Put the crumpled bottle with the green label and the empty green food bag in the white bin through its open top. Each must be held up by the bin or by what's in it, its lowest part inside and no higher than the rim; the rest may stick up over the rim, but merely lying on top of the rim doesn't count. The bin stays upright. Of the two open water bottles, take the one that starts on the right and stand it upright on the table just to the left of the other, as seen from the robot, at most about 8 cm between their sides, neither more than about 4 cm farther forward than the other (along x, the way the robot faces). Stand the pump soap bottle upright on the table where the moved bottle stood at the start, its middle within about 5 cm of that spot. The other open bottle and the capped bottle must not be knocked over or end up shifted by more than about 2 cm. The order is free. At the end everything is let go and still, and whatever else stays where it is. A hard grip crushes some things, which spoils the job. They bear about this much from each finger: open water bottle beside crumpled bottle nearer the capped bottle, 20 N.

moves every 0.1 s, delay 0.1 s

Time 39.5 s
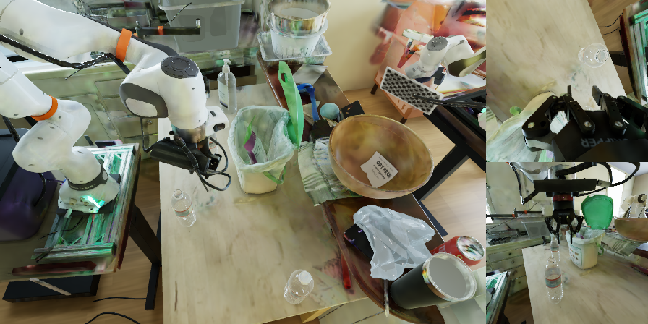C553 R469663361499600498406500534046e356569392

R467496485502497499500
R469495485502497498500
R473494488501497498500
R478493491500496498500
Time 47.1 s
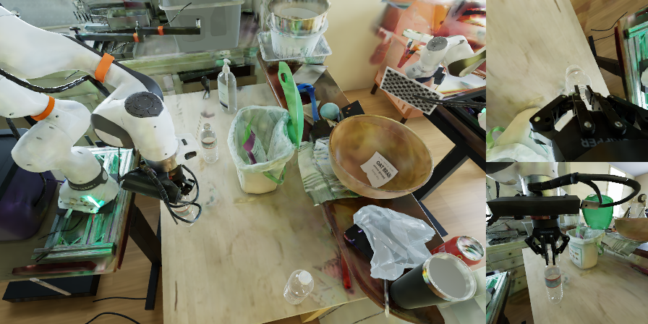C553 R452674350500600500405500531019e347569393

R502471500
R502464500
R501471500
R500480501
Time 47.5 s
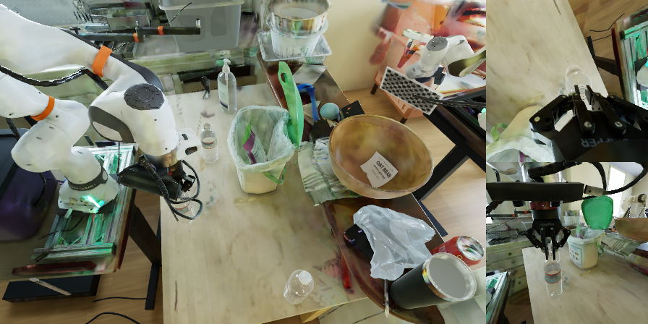C553 R453668350499600500405499531019e346569393

R499490501
R498495501
R498497501
R499497501
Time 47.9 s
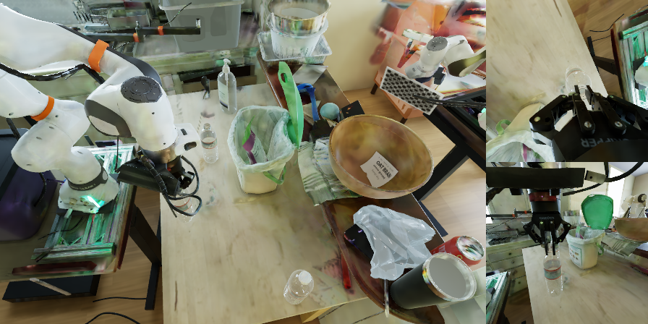C553 R453665350499600500405499531019e345570394

R499497501
R499497502
R499498501
hold
hold
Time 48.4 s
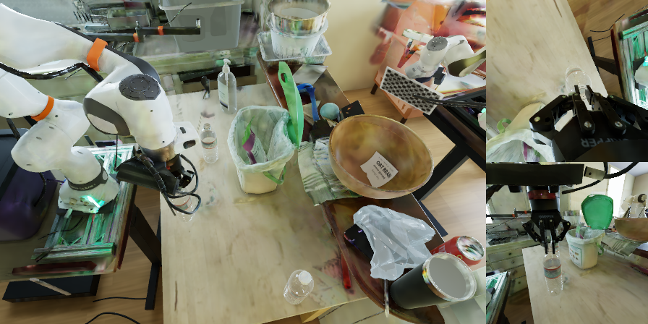C553 R453664350499600500405500531019e345570394

R499502501
R499502501
R499502501
R499502501
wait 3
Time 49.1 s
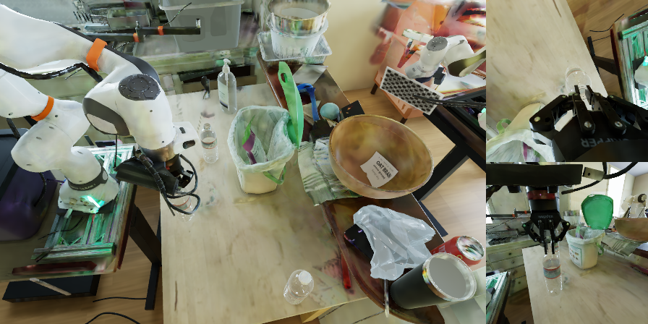C553 R453664350499600500405499531019e344570394

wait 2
R499500512
R498500523
R496500537
R494499547
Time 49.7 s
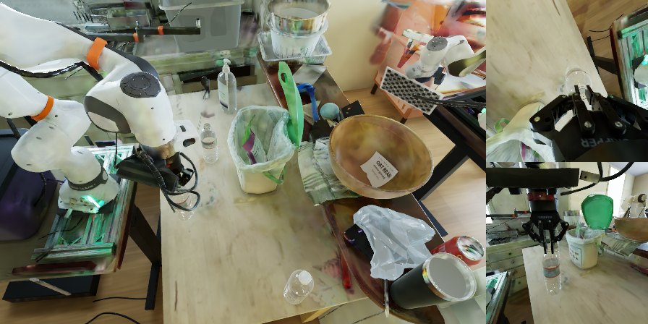C553 R452664353499600499405499531019e343570395

R493499552
R491498554
R491498554
R490499553
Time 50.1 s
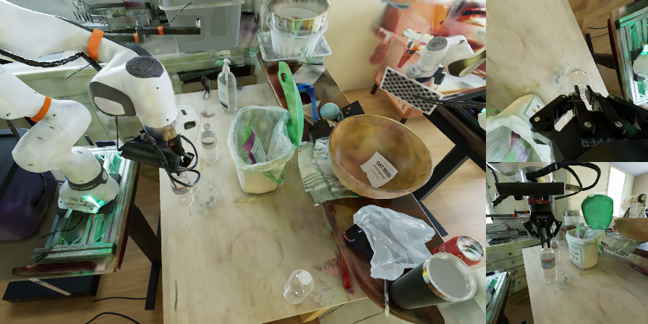C553 R451664367499600498405500531019e338571397

R493499539
R493499539
R493499541
R493499548
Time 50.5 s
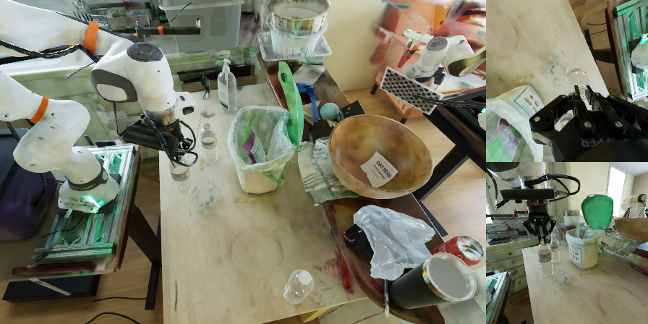C553 R449664379499600498405500531019e333573399

R494499539
R493498540
R493498542
R492498549e489503492
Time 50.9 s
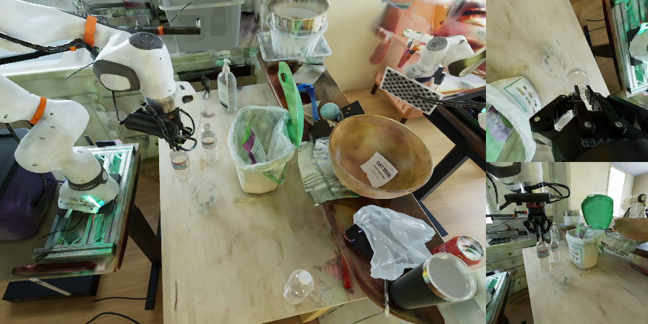C553 R447664390500600498405500531019e330574400

R494498539e492502492
R494499541
R494499543
R494499549
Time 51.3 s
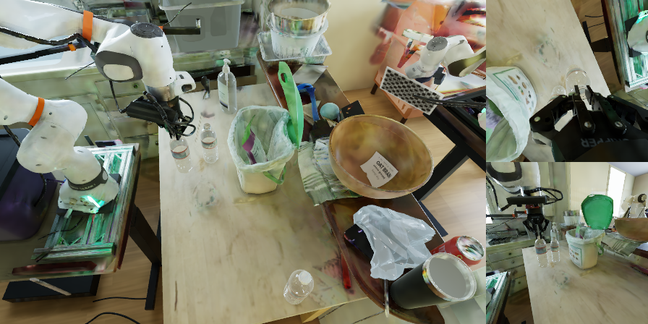C553 R446664402500600498405501531019e327575399

R495498539
R497497540
R500496543
R503496550
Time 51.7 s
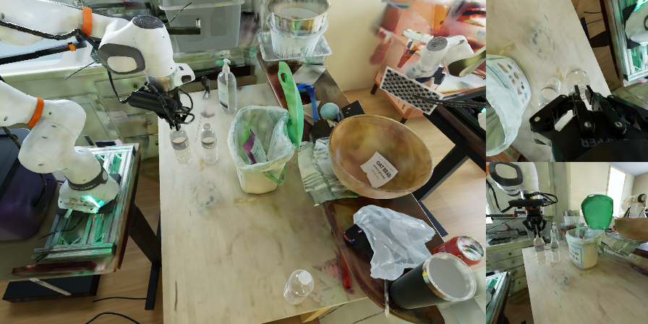C553 R444665412500600498405501531019e327575399

R504495541
R511496543
R517497546503500501500
R523498552503500501500
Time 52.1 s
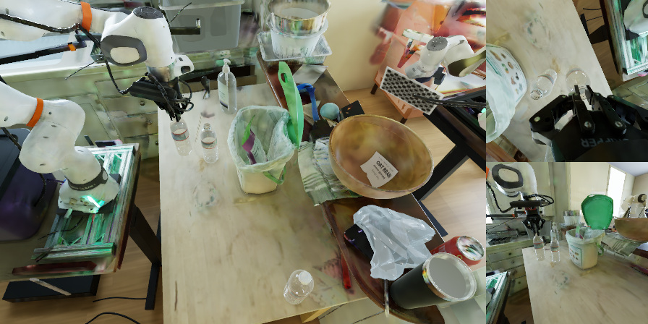C553 R443665423501600497405502532019e327575399

R521499543503500501500
R529500540504499502500
R538500537504499502500
R546500537504500502500
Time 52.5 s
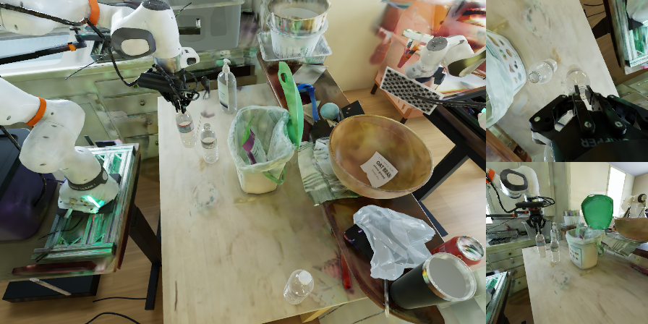C553 R447664433501600497405502532019e334573400

R539501529503500502500
R540506524
R539509520
R538510519
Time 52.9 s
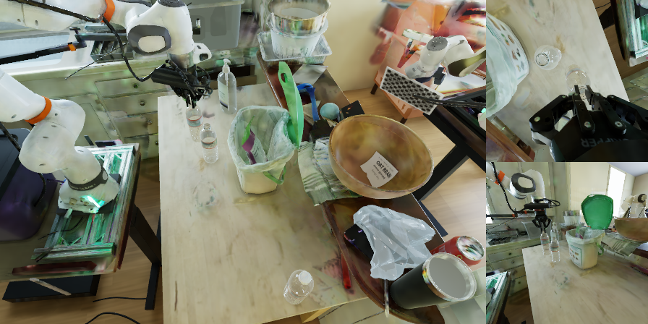C553 R456665440501600499405501532019e345570401

R536510518
R531509516
R525510513
R519510510
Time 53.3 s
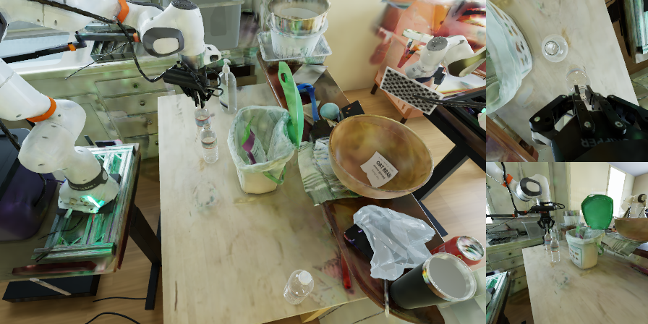C553 R463668443500600499405500532019e354569401

R515510508
R513510506
R512509506
R511510505
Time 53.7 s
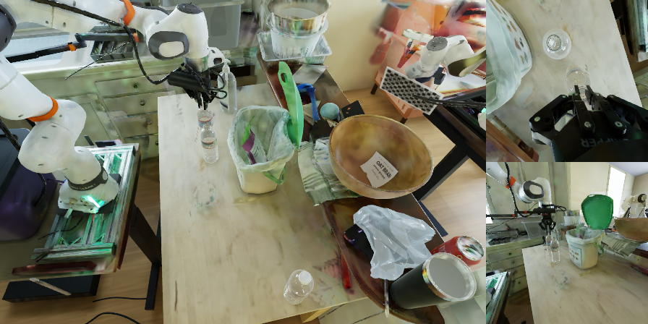C553 R464671444499600499405500532019e358569401

R511509505
R510507504
R509506503
R509504503
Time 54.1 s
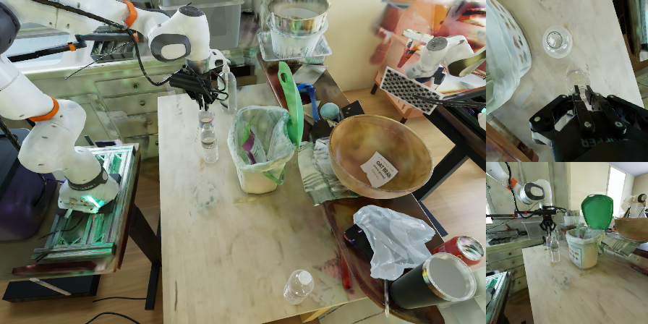C553 R465673445499600499405499532019e360569401

R508503503
R508503503
R508503503
R507502502
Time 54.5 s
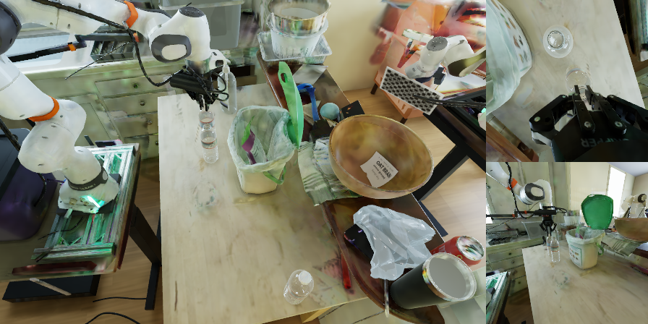C553 R466673445500600499405500532019e361569401

R506501502
R504500502
R503499502
R501499502
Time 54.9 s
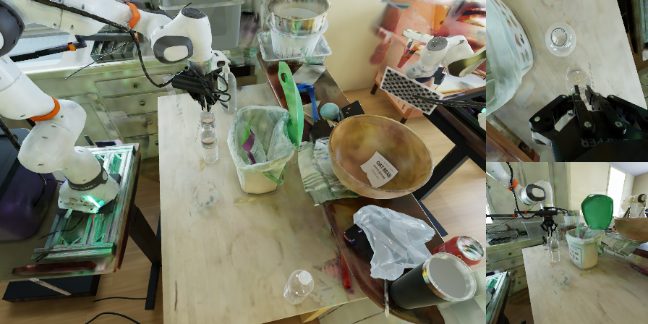C553 R467674445500600500405500532019e362569401

hold
hold
hold
hold
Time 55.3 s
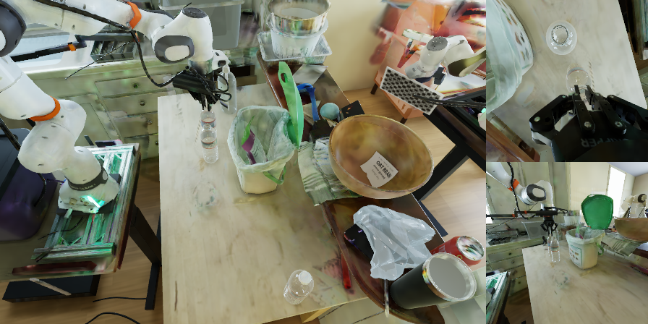C553 R468674446500600500405500532019e363569401

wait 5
R499499499500500500535
R499498499500500500535
R499484499500500500531
R499471499500500500522
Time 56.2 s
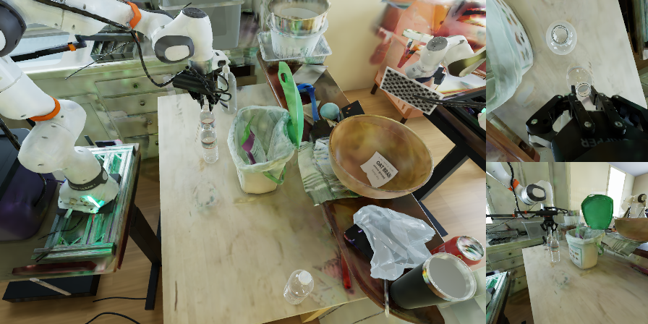C553 R468674446500600500405500532036e363569401

R502461507503501499513
R504456515507502498505
R507465528514503497500
R510475538519505497500
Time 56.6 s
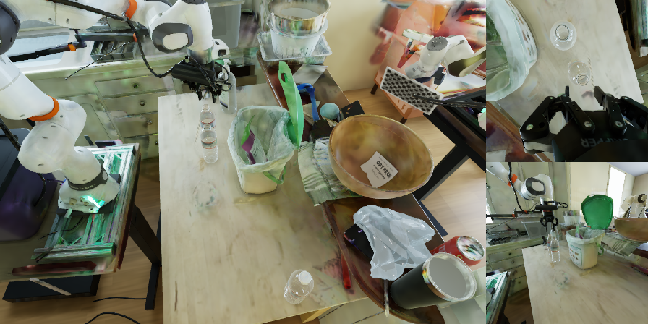C553 R469664448502600503405501533054e360569401

R508487531517503498500
R511492534518503497500
R514494538520502496500
R513496533517501496500
